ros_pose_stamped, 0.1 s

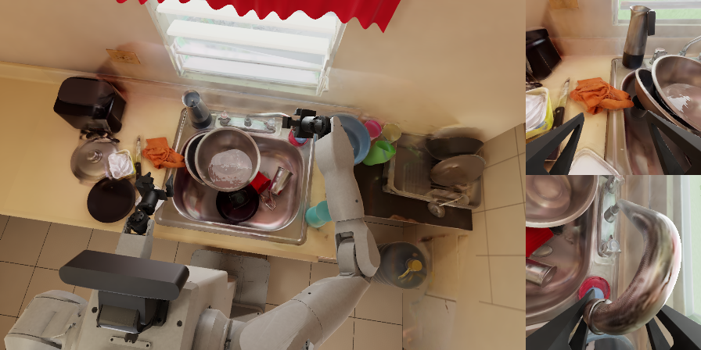R 726 -253 291, 38 49 -78, 89 4 46, 63. L 448 251 238, 93 1 -37, 1 -100 -1, 89. Camera 198 -197 1304, 28 4 -96, 14 -99 0
right_pose: {position: {x: 0.7262, y: -0.2531, z: 0.2907}, orientation: {x: -0.610, y: -0.720, z: -0.329, w: 0.013}}
right_gripper: {position: 0.0626}
left_pose: {position: {x: 0.4481, y: 0.2508, z: 0.2379}, orientation: {x: -0.826, y: -0.001, z: -0.563, w: 0.006}}
left_gripper: {position: 0.0888}

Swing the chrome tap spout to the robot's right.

right_pose: {position: {x: 0.7315, y: -0.2489, z: 0.2975}, orientation: {x: -0.607, y: -0.719, z: -0.338, w: 0.010}}
right_gripper: {position: 0.0618}
left_pose: {position: {x: 0.4481, y: 0.2508, z: 0.2378}, orientation: {x: -0.826, y: -0.001, z: -0.563, w: 0.006}}
